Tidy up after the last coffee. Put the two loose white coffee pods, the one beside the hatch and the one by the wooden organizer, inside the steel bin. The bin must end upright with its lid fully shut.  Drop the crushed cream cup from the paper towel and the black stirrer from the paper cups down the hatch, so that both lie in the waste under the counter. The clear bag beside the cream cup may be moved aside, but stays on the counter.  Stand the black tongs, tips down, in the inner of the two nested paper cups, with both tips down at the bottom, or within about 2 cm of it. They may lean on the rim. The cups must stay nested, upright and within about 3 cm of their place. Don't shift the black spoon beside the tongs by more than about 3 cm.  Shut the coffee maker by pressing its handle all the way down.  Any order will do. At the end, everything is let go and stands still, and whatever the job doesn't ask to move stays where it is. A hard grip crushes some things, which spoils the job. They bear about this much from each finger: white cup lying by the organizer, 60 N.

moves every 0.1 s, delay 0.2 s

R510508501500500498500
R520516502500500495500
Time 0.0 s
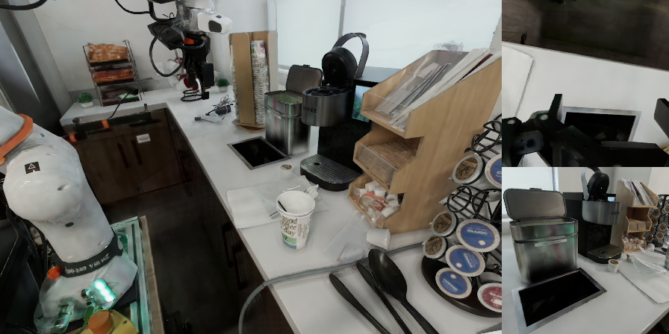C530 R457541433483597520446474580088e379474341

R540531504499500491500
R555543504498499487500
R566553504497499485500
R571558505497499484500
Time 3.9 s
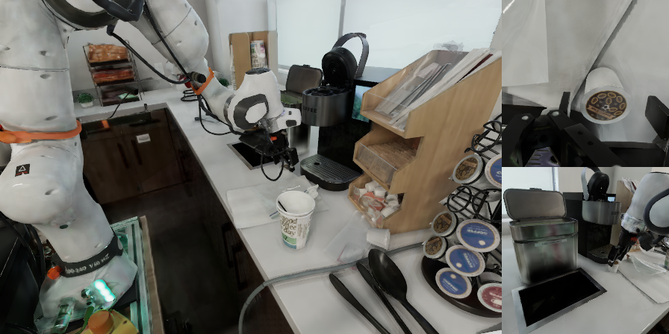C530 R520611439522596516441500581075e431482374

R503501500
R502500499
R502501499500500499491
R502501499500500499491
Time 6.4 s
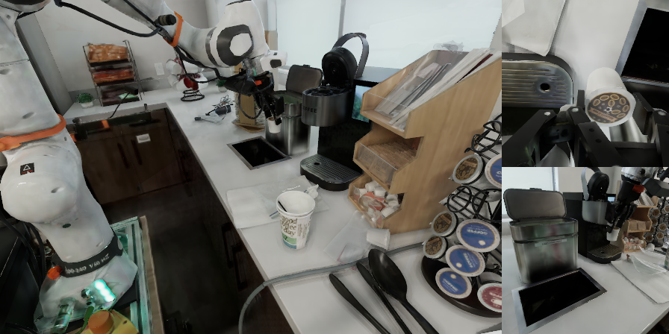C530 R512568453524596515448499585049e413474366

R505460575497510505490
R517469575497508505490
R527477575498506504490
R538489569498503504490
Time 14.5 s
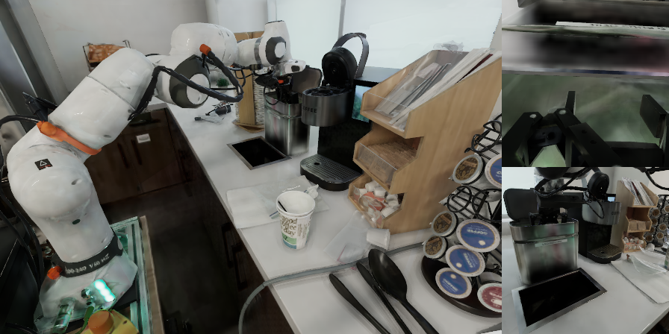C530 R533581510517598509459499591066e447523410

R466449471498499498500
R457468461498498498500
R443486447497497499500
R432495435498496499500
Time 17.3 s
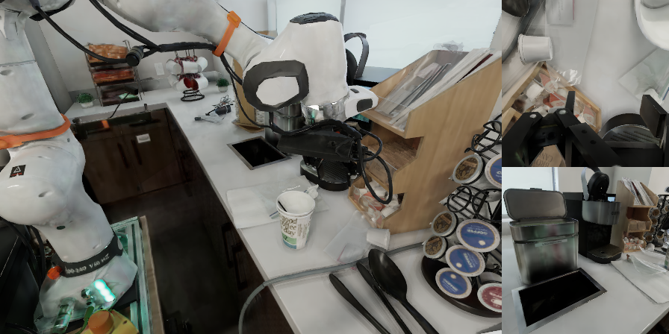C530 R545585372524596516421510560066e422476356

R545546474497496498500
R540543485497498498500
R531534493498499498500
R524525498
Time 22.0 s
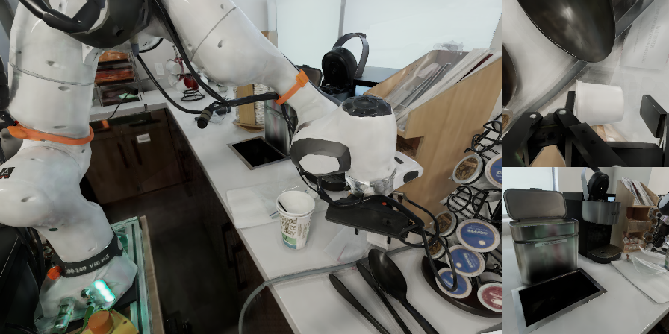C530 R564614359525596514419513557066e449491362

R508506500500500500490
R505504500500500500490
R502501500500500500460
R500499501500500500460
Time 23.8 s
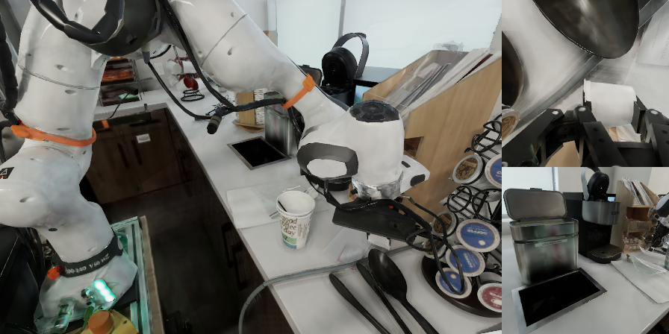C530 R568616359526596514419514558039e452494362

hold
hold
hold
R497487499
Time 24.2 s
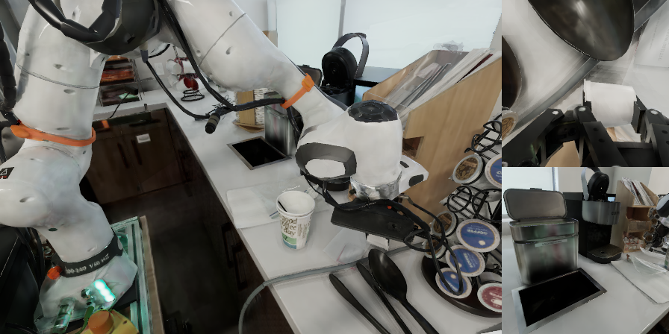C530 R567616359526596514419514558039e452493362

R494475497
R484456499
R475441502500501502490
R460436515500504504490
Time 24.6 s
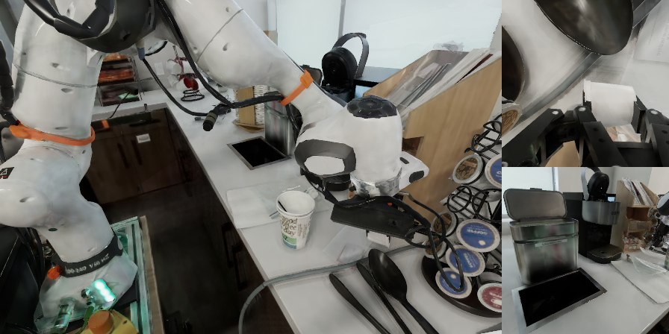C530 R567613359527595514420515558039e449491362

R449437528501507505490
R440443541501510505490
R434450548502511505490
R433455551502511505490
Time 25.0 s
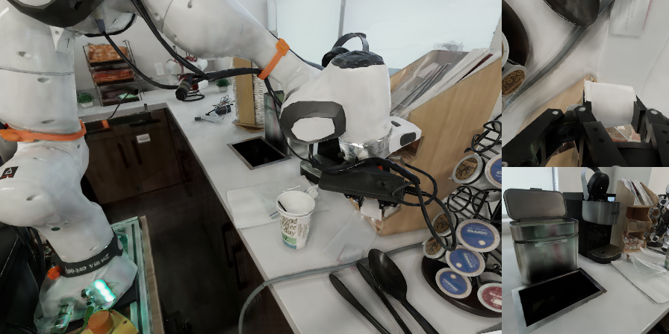C530 R560594364528595514421515559039e436482360

R434457550502512505490
R439459551501512505490
R443461553501512505490
R449464557500512505490
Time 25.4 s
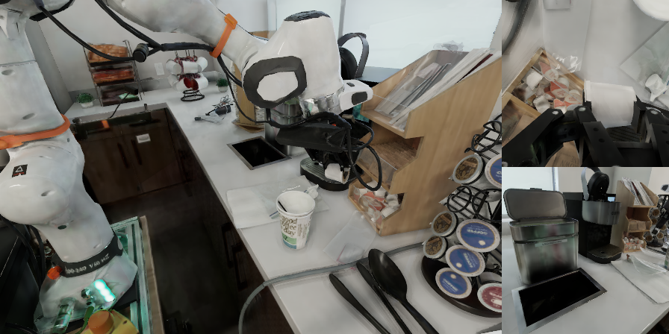C530 R543580382527595514426511567039e418474356

R454467560500513505490
R459471563500513505490
R463474565499514505490
R467476566499514505490
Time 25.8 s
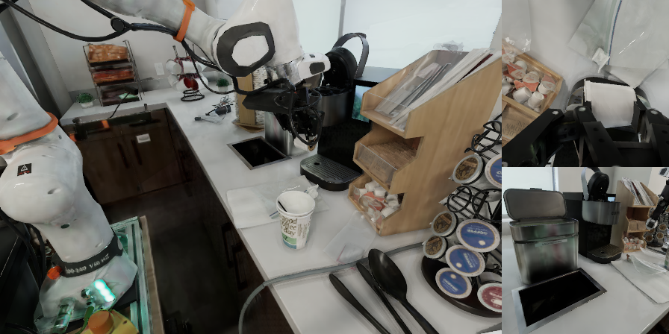C530 R528568402525596515432507573039e405472353

R472475567498514504490
R478475570498514504490
R483477571498514504490
R490481575498513504490
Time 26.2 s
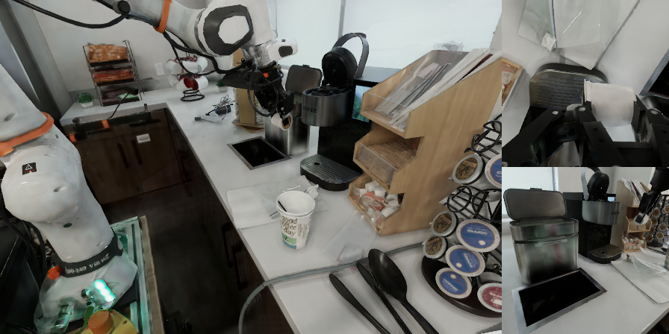C530 R514561425524596515440503580039e401472354

R497487578497513504490
R505493582497512504490
R511497585497512504490
R518501587497511504490
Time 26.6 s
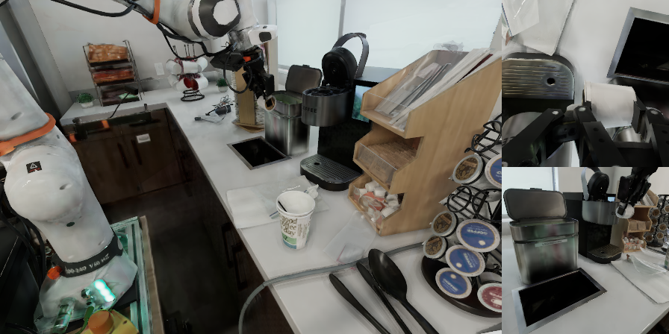C530 R506553449523596515447500585039e404472359

R524502588496511504490
R535505586496510504490
R544506584496509503490
R553509575496508502490
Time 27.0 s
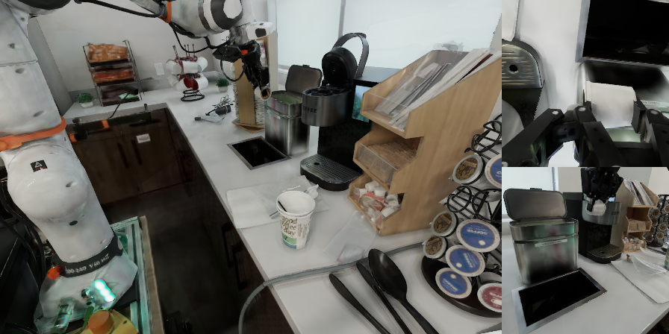C530 R504552474522597514453498588039e415476372

R558511567496507501490
R556512555496506501490
R551511547496505500490
R542508535497505500490
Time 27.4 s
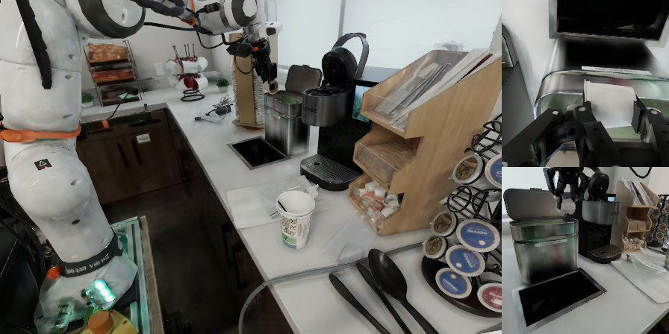C530 R514552495520597513455497589039e429488389

R532506526497505499490
R523505515497504499490
R516504507496504499490
R512504502496503499490
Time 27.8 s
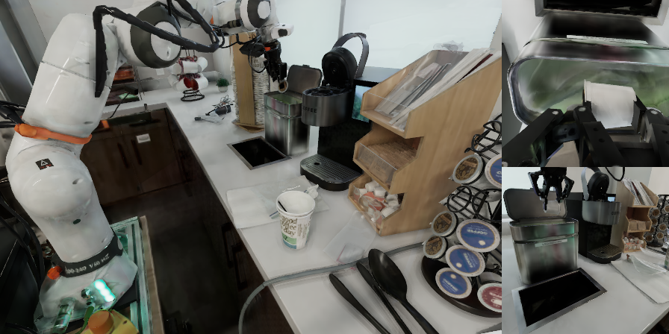C530 R523554505519597513456497590039e438501400

R510504500496503499490
R509505498496503499490
R508506497496503499490
R508505499497503498490
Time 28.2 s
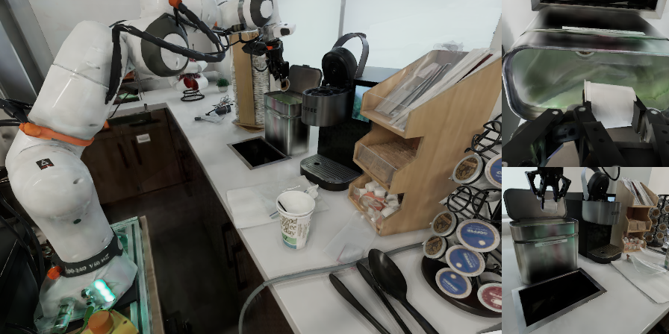C530 R524554506519597513457497590039e440506403

R508499501499503498490
R506492502501502498490
R504488502
R502489500
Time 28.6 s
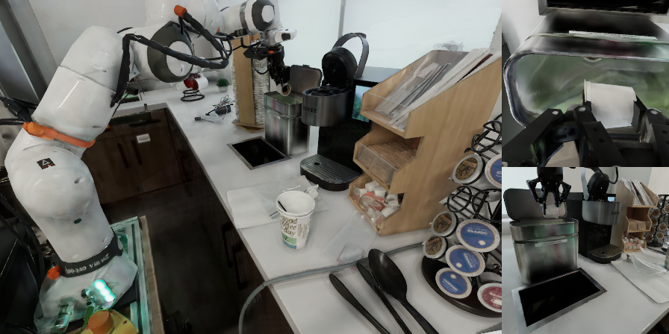C530 R526558506519598508458501591039e441509406

R500493499
R499498499
R498501499
R498501498
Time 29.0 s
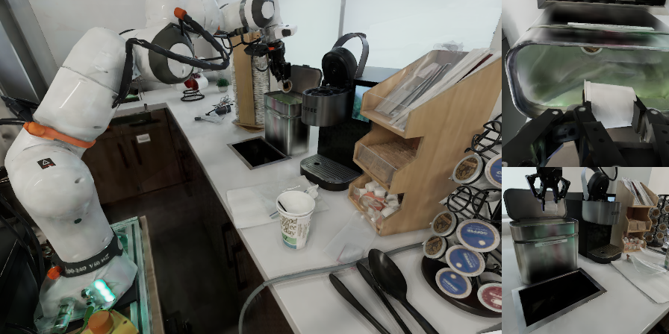C530 R527555506521597510459500591039e441510406

R498501498
R498501498
R498501499
R498501499
R498501499
R499500499
hold
R499498499
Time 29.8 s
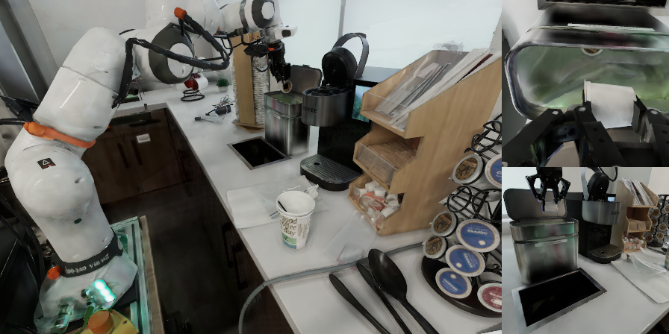C530 R527555506520597509459500591039e441510406

hold
hold
hold
hold
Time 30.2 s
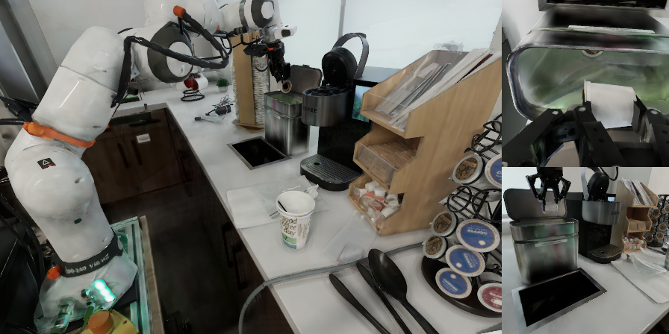C530 R526555506520598509459500591039e441509406

R502501501
R502501502
R502500502
R501500502
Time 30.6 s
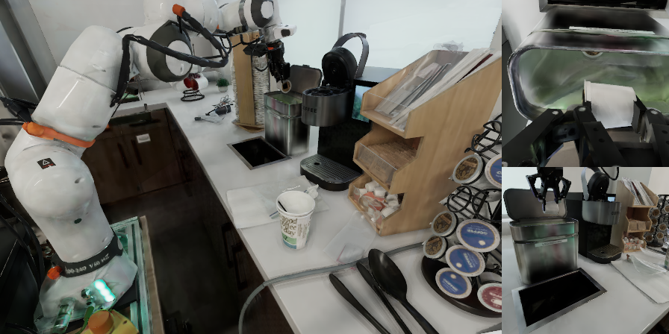C530 R526555506520598509459500591039e441509405

R501500502
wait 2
R502511502
R504522503499500501490
R507542504499501503490
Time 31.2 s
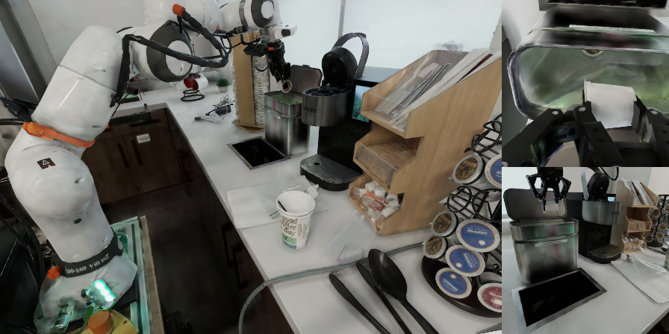C530 R526555506520597509459500591039e441509405

R510558505499501504490
R512568507499501504490
R512573508499500504490
R511568508500500503490
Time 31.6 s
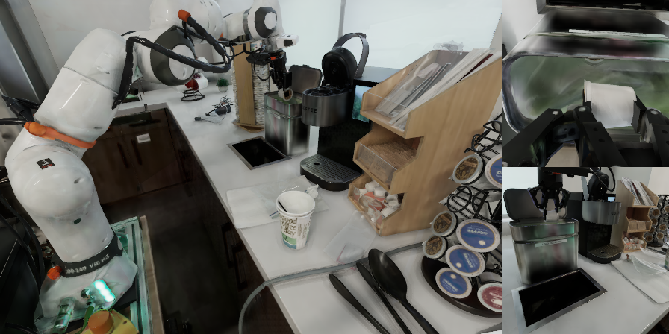C530 R528566506518598508459501591039e443512406

R509562509
R508551508500500502490
R506543506e507528509
R506535507
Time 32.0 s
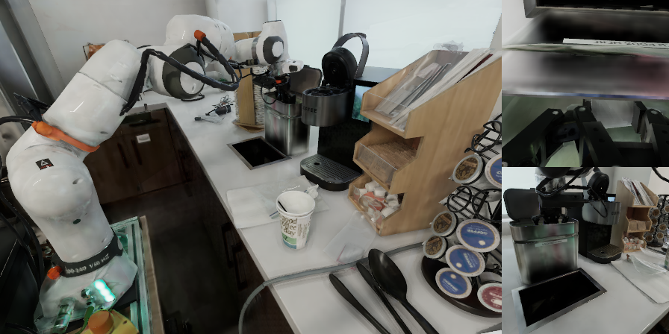C530 R531587507516599506460501592039e446520409

R507530508
R506522508
R506517507
R505509507
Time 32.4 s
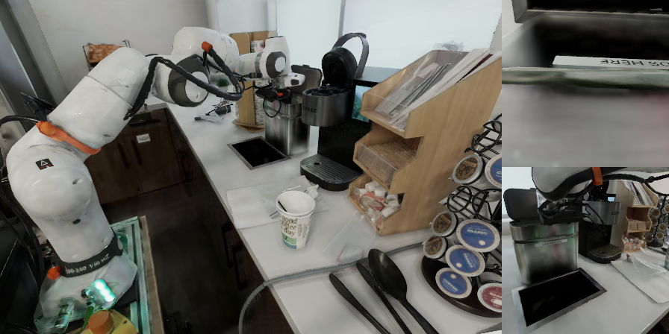C530 R532598507514599505460501592039e448524410

R504505506
R503503506
R503502506
R503502506
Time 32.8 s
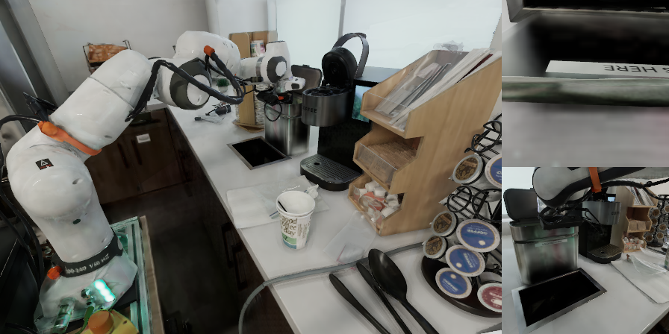C530 R532601507514599505460501592039e448526410

R503502506
R503501505501499500521
R502499504500499500521
R501498503500499500521
R500497501500499500514
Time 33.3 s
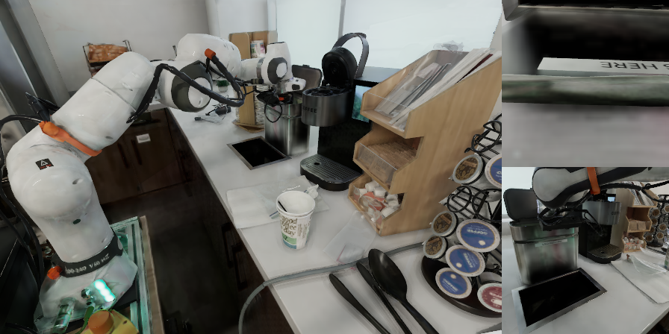C530 R533602509514599506460500592043e448528411

R499498498499499500506
R498498497
R498499496
R499499497
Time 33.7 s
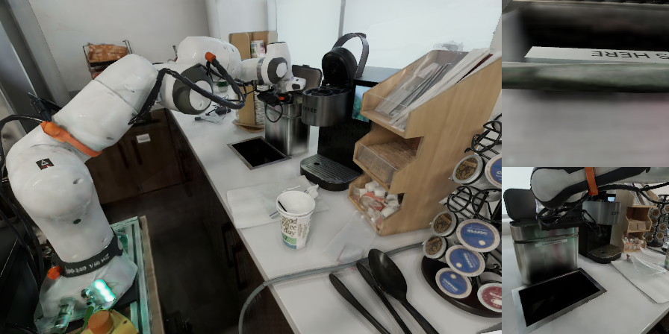C530 R533601510515599507460499592060e448529412

R499499498
R499499498
R499499499
R499499499
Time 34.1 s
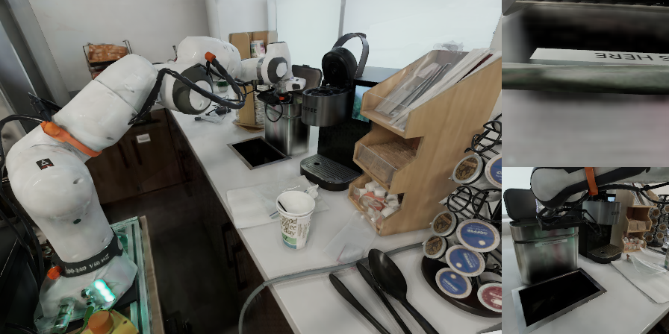C530 R533601509515599507460500591060e448529412

R499499499
R499499499
R499499499
R499499499
R499499499
R499499499
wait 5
R498488498
R496475497
R492451496
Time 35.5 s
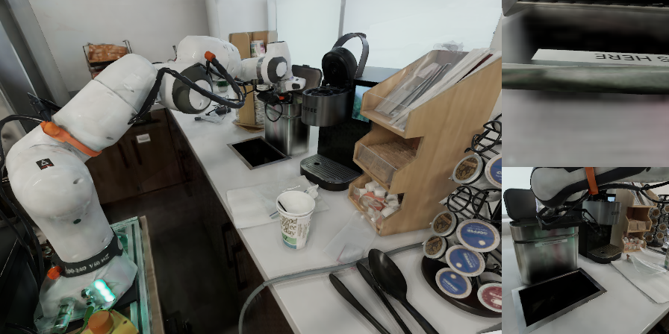C530 R533601509515599506459500591060e448529411

R489433495
R486419494501500499500
R484413494502500497500
R486413496503500496500
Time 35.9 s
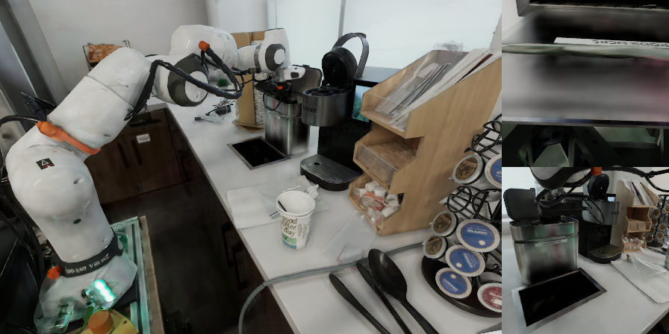C530 R532587508515599506460501591060e446523410

R487416496503500495500
R503422503506497488478
R519426512510494481478
R534429518512491475460
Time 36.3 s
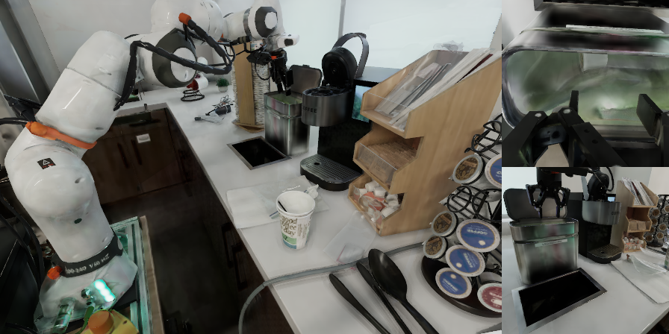C530 R528559507520597510459499591059e442511407

R542431522513490472469
R546441524513490471461
R548449525513490472470
R552472526512493475479
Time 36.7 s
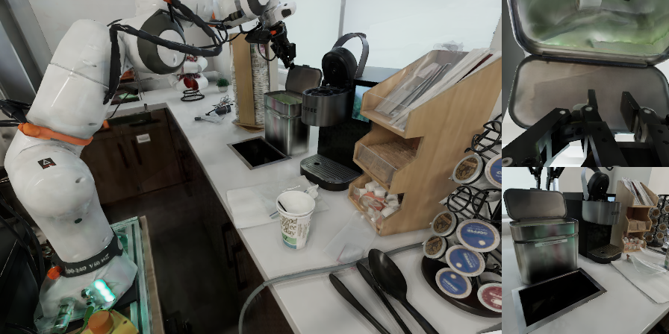C530 R536535512540588525452497587025e439504403

R556490527511496478488
R552507525509498482500
R546517525508498485500
R534522522506499489500
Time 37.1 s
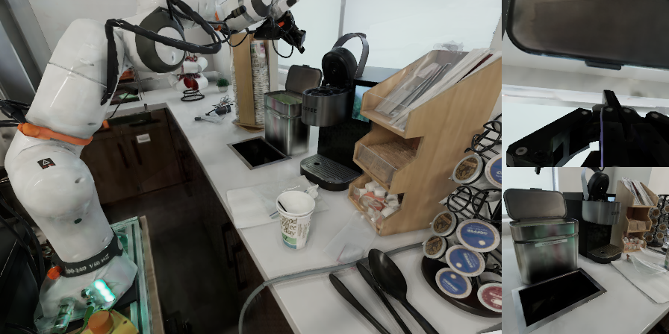C530 R549525518557574537446499584000e440505402

R524523518505499492500
R516523514504500494500
R511524511504500495500
R501521505504500496500
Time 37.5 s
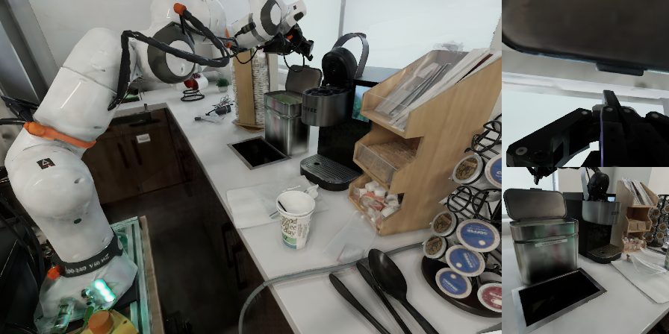C530 R557533521562568540445501584000e443510405

R492519501503500497500
R478512494503500498500
R465504488
R454502482
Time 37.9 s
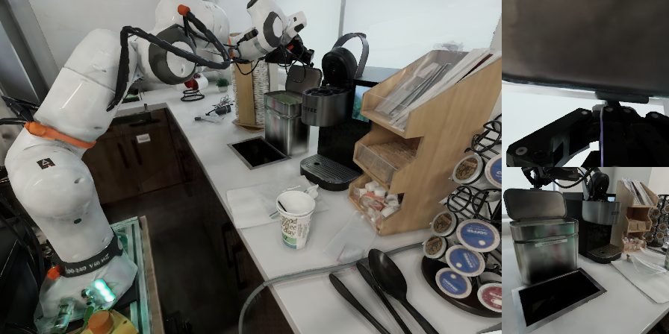C530 R558539522563565542445501583000e443510404

R448502479
R448504478
R451506479
R461506483
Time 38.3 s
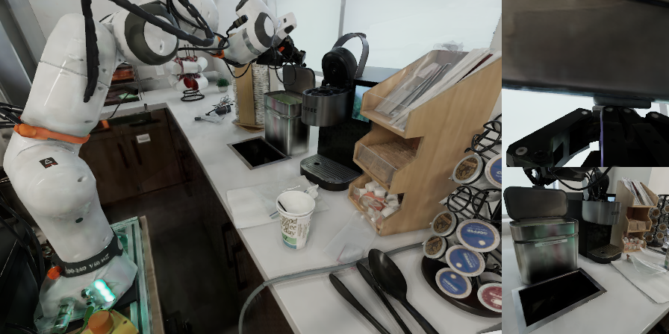C530 R548539519564564542445500584000e436499399

R470506487
R480503494
R488501499
R493500504
